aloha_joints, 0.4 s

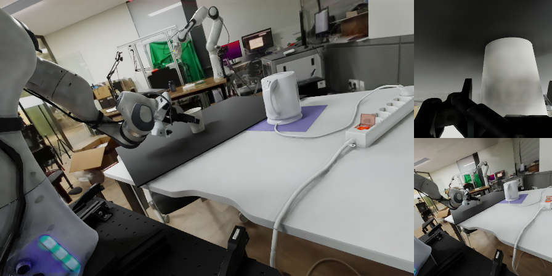R joints 75 71 -43 -112 42 197 34, 666 240 66, 78 -18 -60, 23 97 1, 88. Camera 1 -415 307, 70 63 -34, 56 -78 -29
[1.304, 1.231, -0.758, -1.959, 0.730, 3.432, 0.602, 1.00]

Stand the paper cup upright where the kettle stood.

[1.255, 1.255, -0.746, -1.903, 0.702, 3.442, 0.594, 1.00]
